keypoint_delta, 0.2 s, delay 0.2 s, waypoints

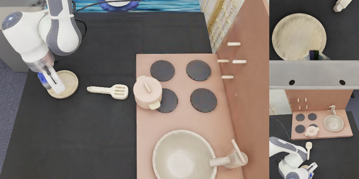R -309 693 376, 15 97 -20, 57 -25 -78, 0. Camera 749, -1 89 45, 100 1 0

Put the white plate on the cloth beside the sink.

R497500501501500500501500500
